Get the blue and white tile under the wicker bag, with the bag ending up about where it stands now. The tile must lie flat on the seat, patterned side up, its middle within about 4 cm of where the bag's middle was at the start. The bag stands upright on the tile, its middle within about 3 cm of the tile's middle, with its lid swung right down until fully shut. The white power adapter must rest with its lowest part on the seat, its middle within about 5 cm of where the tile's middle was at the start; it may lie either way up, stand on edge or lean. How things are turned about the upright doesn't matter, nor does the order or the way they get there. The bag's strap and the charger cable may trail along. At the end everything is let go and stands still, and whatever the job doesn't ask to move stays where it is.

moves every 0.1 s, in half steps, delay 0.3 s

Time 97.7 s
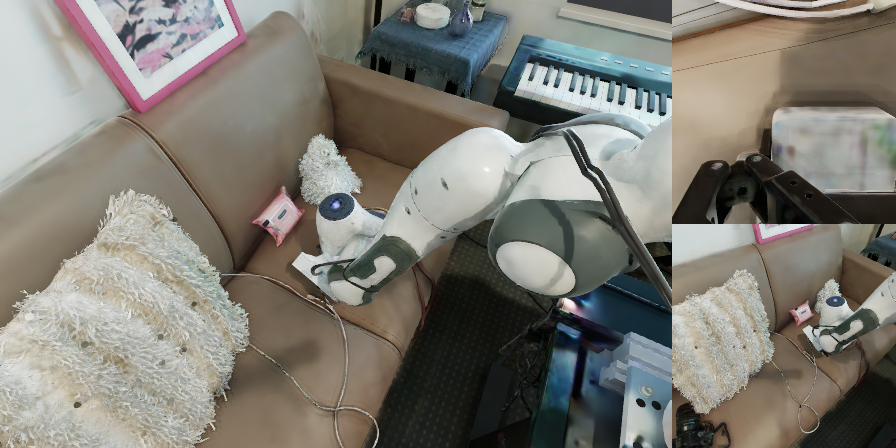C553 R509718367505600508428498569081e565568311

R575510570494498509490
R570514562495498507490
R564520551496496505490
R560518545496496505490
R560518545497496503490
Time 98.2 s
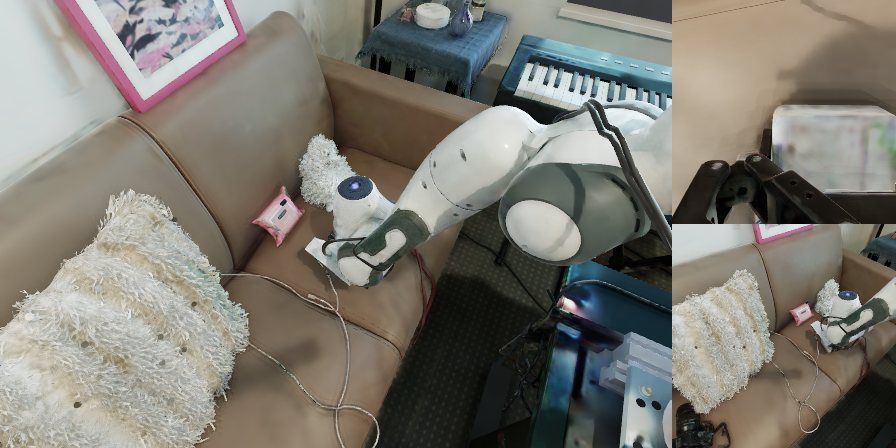C553 R515717375499600503428497569081e571567316

R562518546497498503490
R561518548497498503490
R560520545495498502490
R556520543495498502490
R547522538
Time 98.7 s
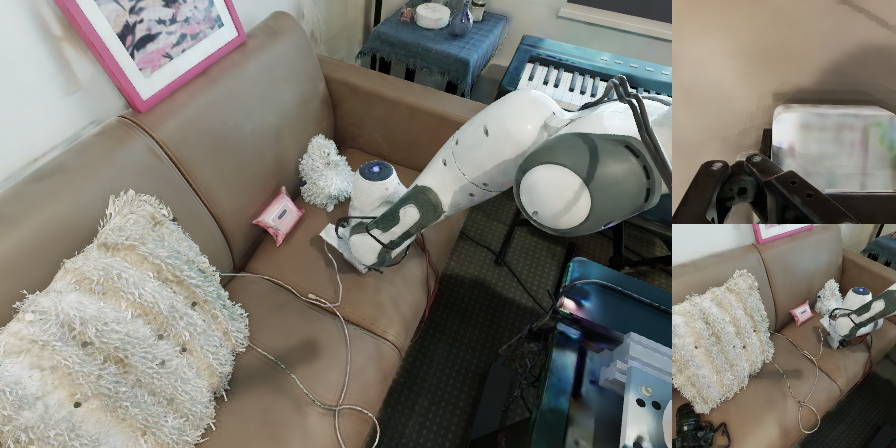C553 R520716381494600500427496568081e577567322

R541524533497498501490
R530526527
R522530521
R503532503503500497490
R487536489507500494490
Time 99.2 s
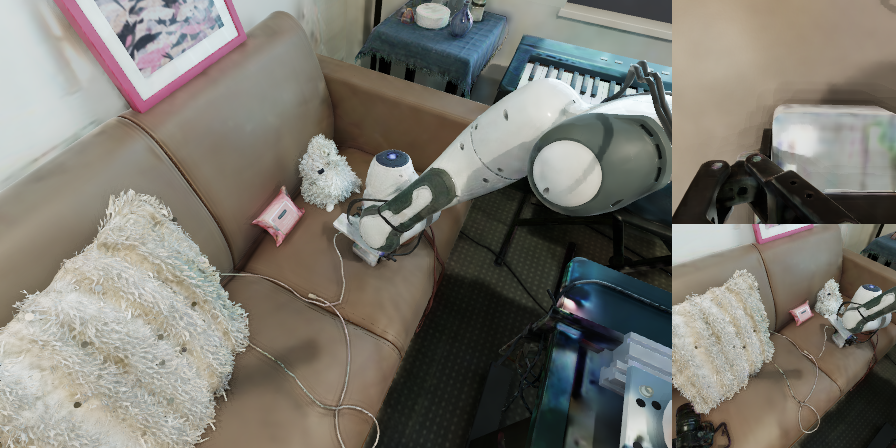C553 R526715384492600496427497568081e582567325

R472538472509500493490
R458542458512502492490
R467546463512502492490
R472542468512502492490
R482534474511502494490
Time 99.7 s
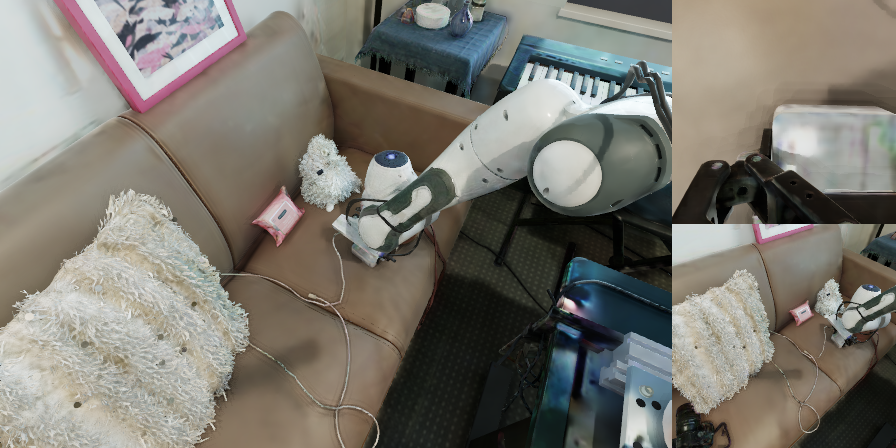C553 R523716381493600496426498567081e581567324

R484528476510504495490
R485530477510504497490e469522469
R488526480510504497490e471518469
R491522484508504497490
R490518481508504497490
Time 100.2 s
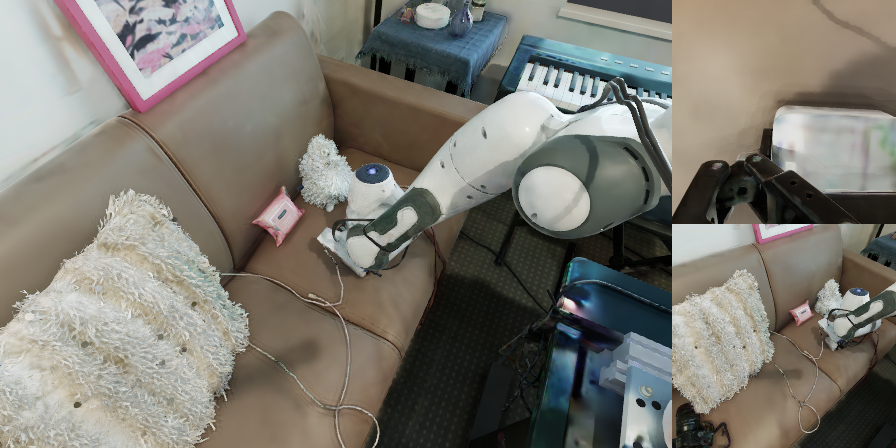C553 R517717375496600499426498567081e575567320

R492522482508504497490e474516473
R488524480509504495490
R488526482508504497490
R494528489508504497490
R499526502507504498490
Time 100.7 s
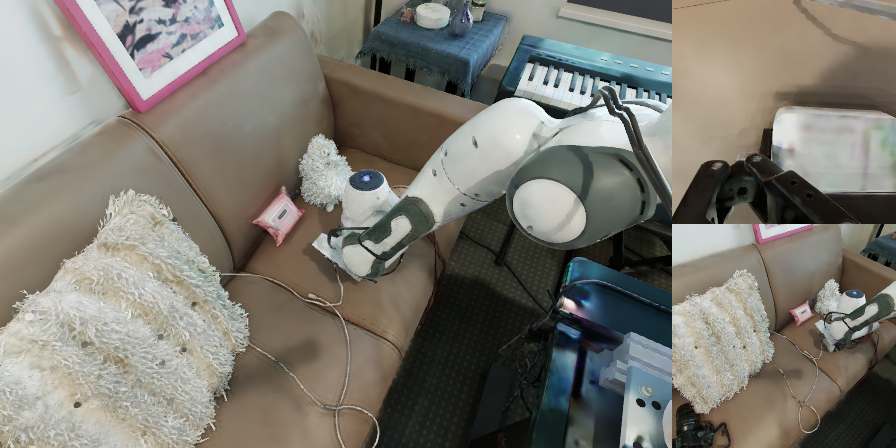C553 R515718373497600500426498567081e572567318

R505528509507504498490
R506526511506504500490
R506526511506504500490
R500500500500500500490
hold
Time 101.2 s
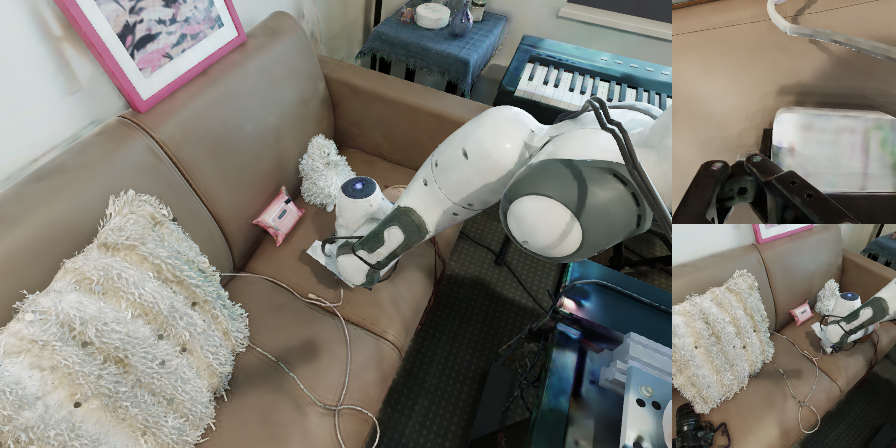C553 R513718370498600500425499567081e570567315

hold
hold
hold
hold
hold
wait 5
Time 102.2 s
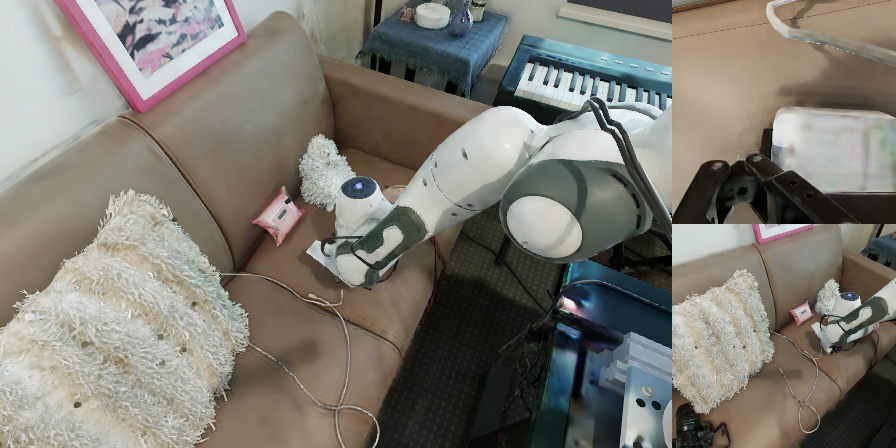C553 R513718370498600500426499567081e570567315

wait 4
R501500503500500500514
R501500503500500500507
R501500503500500500507
hold
R497500497
R496502494
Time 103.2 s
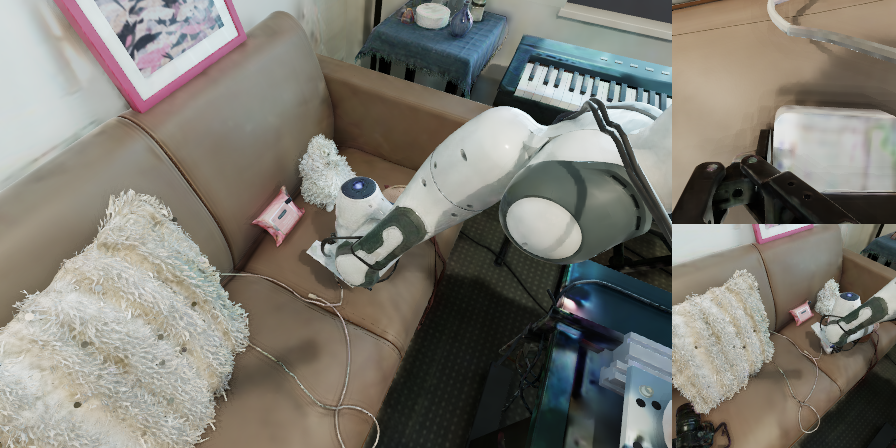C553 R513718370498600500425499566088e570567315

R496502494
R496502494
R496502494
R496502494
R498502495
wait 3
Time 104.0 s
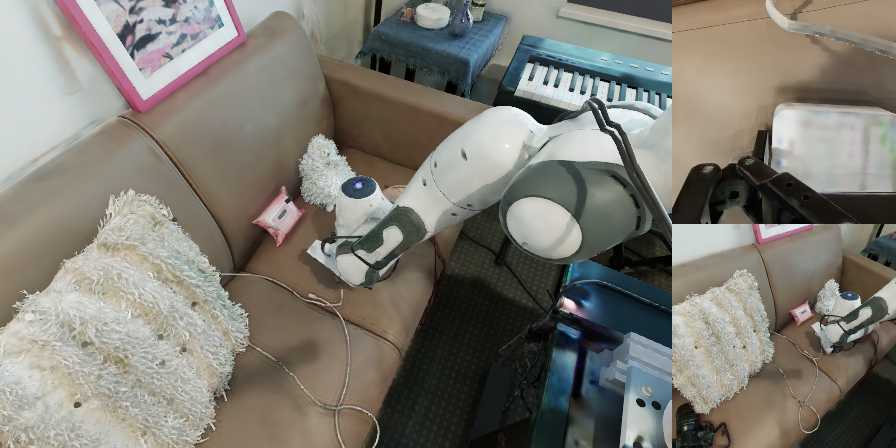C553 R513718370498600500425499566088e569567315

hold
R503478499
R503454499
R504426500
R504402500
R508386497500496500500
R514380492501490498500
R523364485499476497500
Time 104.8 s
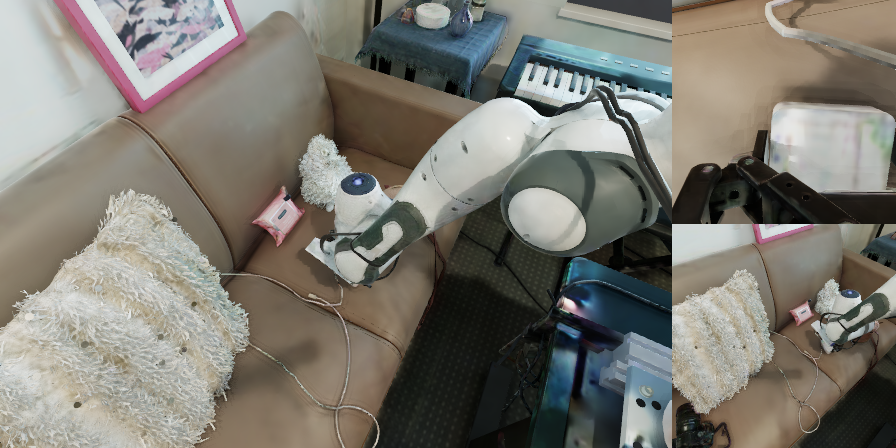C553 R512711371498600500425498566088e569559316

R531350480500466496500
R546346481501458496500
R560346483503456497500
R565370487509454499500
R565394489512452503500
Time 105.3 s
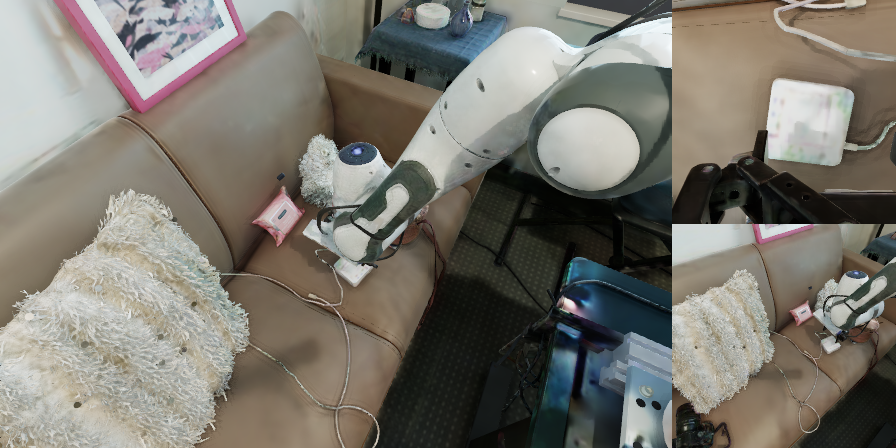C553 R512691371499600501417499555088e569541317

R566412491516450504500
R565420493519450507500
R568418501520448508500
R572412507520448508500
R575406510520448508500
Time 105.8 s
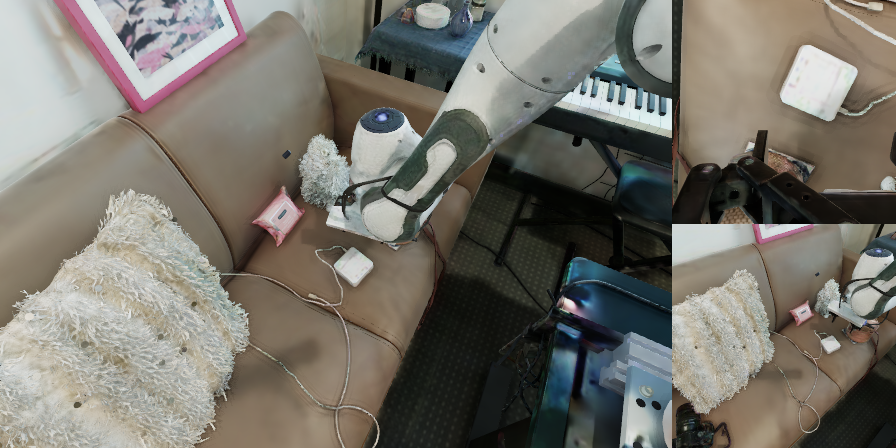C553 R522672371496600508403494525088e577519317

R575402510520450508500
R574400510520450508500
R572402509521450506500
R562412507519456505500
R552424503517462507500
